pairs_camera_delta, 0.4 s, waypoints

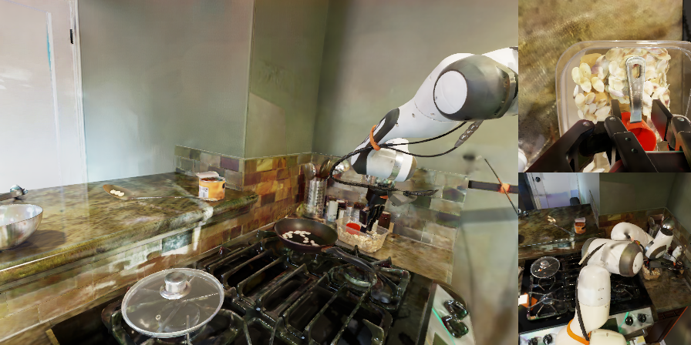R 397 209 962, -16 94 29, -78 6 -63, 36. Camera 425, 8 -98 -19

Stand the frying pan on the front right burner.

position x=-1 y=-94 z=-38 rotation rx=-0.9 ry=+1.3 rz=+1.0 grip=-1
